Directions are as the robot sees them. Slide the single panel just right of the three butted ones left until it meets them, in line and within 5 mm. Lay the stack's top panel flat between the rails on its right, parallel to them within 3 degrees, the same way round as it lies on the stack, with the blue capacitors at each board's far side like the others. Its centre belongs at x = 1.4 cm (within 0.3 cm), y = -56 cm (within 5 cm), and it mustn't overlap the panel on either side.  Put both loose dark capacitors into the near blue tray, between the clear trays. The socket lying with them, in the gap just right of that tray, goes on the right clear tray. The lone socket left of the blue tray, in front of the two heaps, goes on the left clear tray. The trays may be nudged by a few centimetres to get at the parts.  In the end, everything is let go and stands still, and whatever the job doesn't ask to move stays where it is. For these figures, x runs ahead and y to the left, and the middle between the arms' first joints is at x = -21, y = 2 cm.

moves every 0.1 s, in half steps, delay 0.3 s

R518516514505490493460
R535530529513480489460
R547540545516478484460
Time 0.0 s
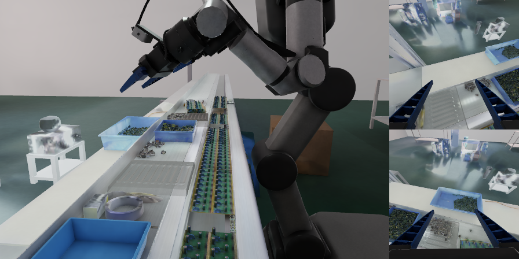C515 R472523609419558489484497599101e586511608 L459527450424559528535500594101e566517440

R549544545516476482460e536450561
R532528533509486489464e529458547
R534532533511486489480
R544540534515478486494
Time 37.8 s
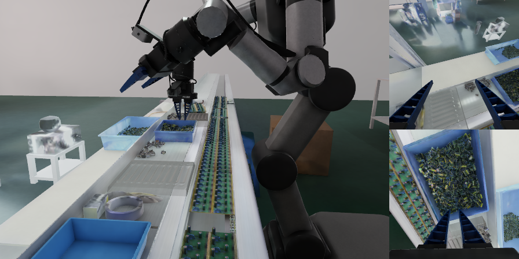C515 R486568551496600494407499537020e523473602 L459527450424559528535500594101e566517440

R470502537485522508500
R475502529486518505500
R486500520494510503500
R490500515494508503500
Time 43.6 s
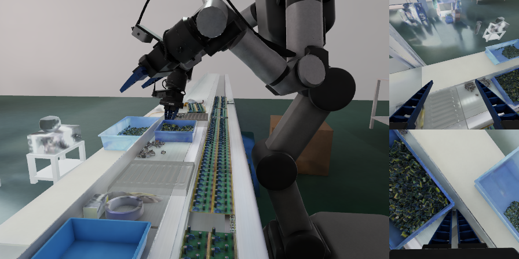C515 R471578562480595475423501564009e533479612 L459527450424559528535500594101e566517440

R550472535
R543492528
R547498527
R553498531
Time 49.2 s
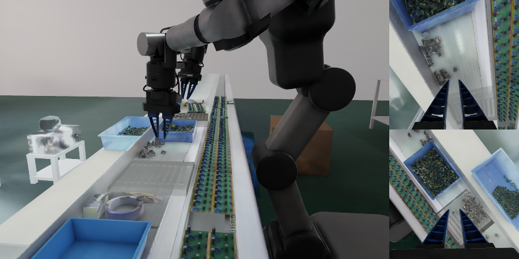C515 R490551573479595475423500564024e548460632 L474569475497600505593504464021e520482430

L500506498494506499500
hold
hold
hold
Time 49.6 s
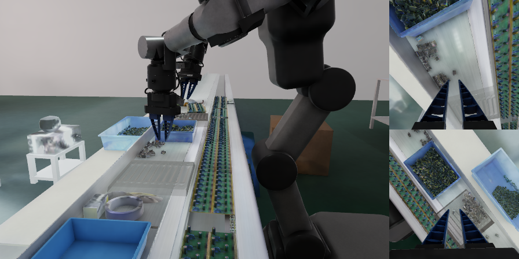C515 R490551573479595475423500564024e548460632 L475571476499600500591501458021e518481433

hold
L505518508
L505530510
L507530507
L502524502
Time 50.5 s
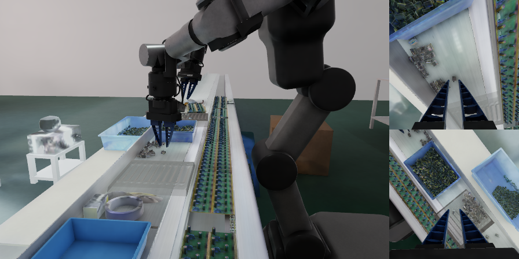C515 R490551573479595475423500564024e548460632 L476578478500600501591500458021e517483436

L500508500
L500512500
L500514498
L500512498
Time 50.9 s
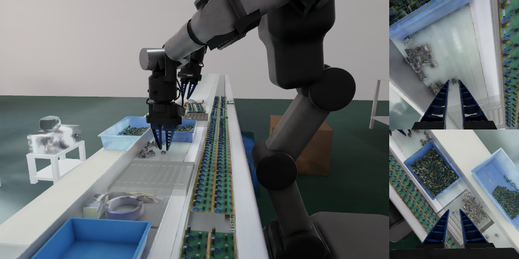C515 R490551573479595475423500564024e548460632 L476579478500600500591500458021e517483437

L500508498
hold
hold
hold
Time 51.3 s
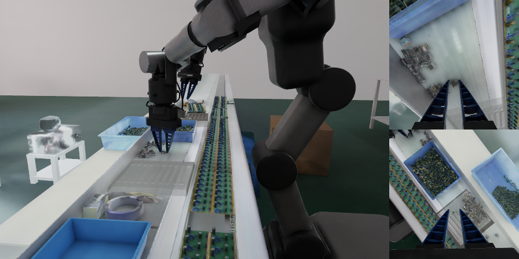C515 R490551573479595475423500564024e548460632 L476581478500600500591500458021e517483437

hold
L500500500500502500486
L500500500500502500486
L500500500500500500493
hold
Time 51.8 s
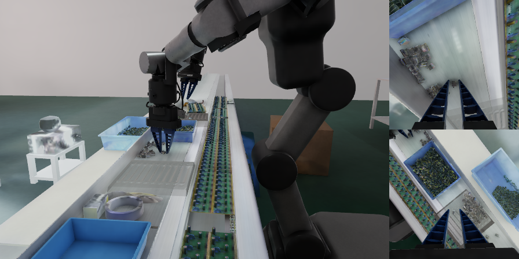C515 R490551573479595475423500564024e548460632 L476582478500600500591500458014e517484437

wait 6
L500480500
L500458500
L493452475
L491458451
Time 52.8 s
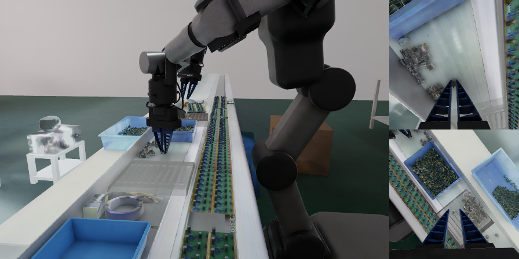C515 R490551573479595475423500564024e548460632 L476581478500600500590500457009e517482436

L493478430
L493494428
L496500438
L494498438
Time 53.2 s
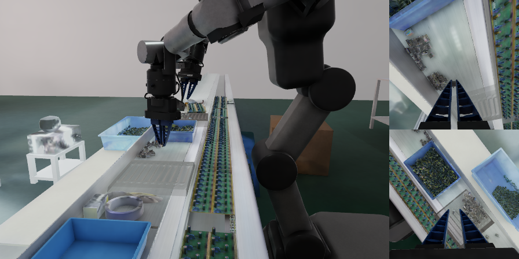C515 R490551573479595475423500564024e548460632 L475573470500600500590500457009e518478430

L493498434
L494500438
L495500448
L494500458
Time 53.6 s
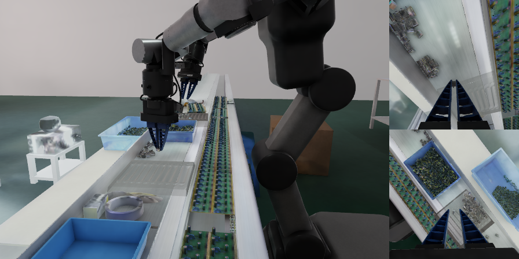C515 R490551573479595475423500564024e548460632 L474574457500600500590500457009e521476424

L494500460
L497500470
L498500476
L497504486
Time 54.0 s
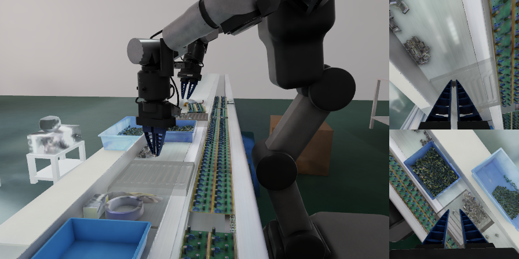C515 R490551573479595475423500564024e548460632 L473574448500600500590500457009e524475420

L497508490
L497510494
L500510498
L500510498
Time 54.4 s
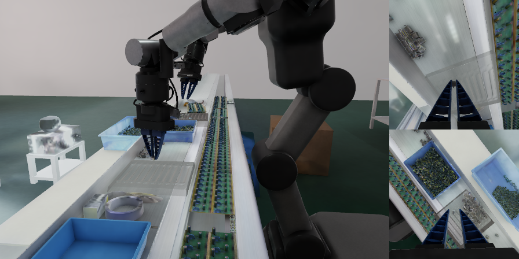C515 R490551573479595475423500564024e548460632 L473575444500600500590500457009e525475420

L500510496
L500508496
L502504498
hold
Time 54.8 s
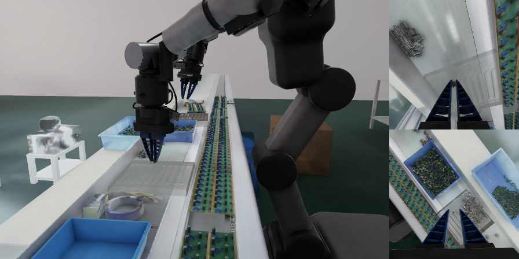C515 R490551573479595475423500564024e548460632 L473577443500600500590500457009e525476420

hold
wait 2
L500500500500500500521
L500500502500500500521
L500500500500500500514
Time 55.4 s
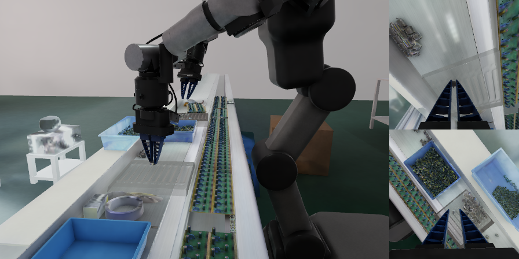C515 R490551573479595475423500564024e548460632 L473578443500600500590500457009e525476420

hold
hold
hold
hold
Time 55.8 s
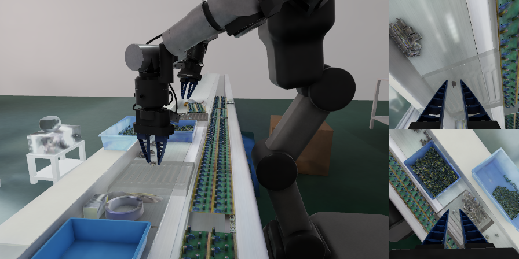C515 R490551573479595475423500564024e548460632 L473578443500600500590500457030e525475420

L500476500
L500450500
L494428501
L494420501
L494416501
L494416501
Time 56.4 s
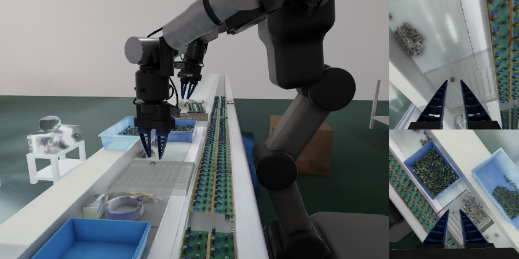C515 R490551573479595475423500564024e548460632 L474570443501600500590499457030e525471417

L492448501
L494482501
hold
hold
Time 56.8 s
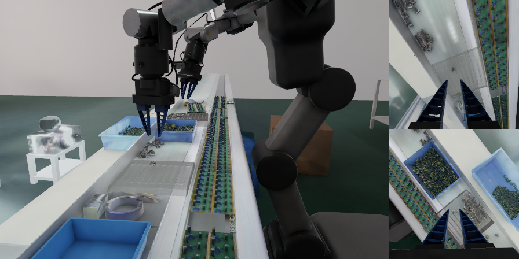C515 R490551573479595475423500564024e548460632 L473555443500600500590500457030e526465414

hold
hold
hold
hold
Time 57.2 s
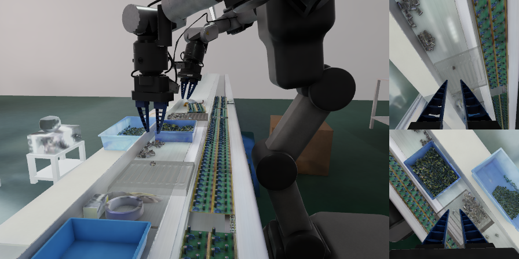C515 R490551573479595475423500564024e548460632 L473555443500600500590500457030e526464414

hold
hold
hold
hold
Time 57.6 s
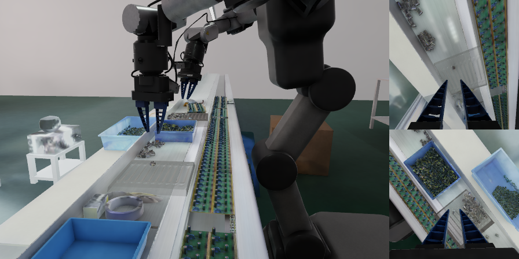C515 R490551573479595475423500564024e548460632 L473555443500600500590500457030e526464414

hold
hold
hold
hold
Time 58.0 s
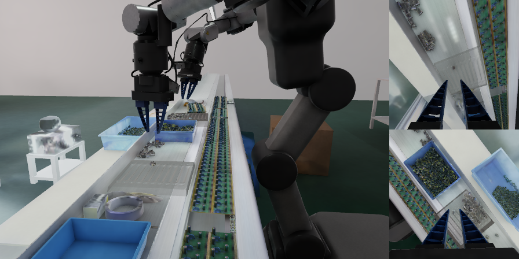C515 R490551573479595475423500564024e548460632 L473555443500600500590500457030e526464414

done
